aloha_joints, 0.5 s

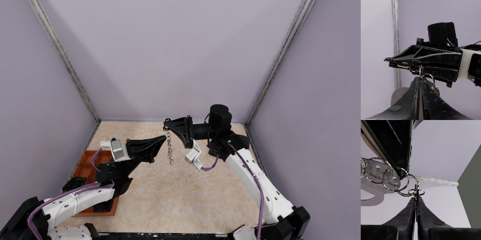R joints 25 83 90 -12 -72 -107, 294 -9 461, -11 99 -1, -20 -1 98, 4. L joints -42 77 45 81 17 -16, 253 10 441, 30 -64 71, -90 -44 -2, 2. Camera -68 -52 857, 70 -1 -71, 1 -100 2
[-0.729, 1.352, 0.786, 1.406, 0.289, -0.275, 0.02, 0.441, 1.457, 1.579, -0.202, -1.248, -1.872, 0.04]

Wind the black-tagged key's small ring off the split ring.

[-0.732, 1.344, 0.769, 1.418, 0.268, -0.290, 0.00, 0.440, 1.459, 1.578, -0.196, -1.235, -1.872, 0.00]
